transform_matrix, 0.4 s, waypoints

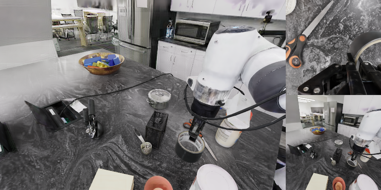R 406 200 97, 1 1 -100, 4 100 1, 8. Camera 388 571 483, 44 -70 -56, -83 -55 4
matrix: -0.999 0.038 0.005 0.406 0.038 0.999 0.008 0.200 -0.005 0.009 -1.000 0.097; gripper: 0.008

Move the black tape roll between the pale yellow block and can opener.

matrix: -0.999 0.046 0.002 0.438 0.046 0.999 0.002 0.254 -0.002 0.002 -1.000 0.178; gripper: 0.000
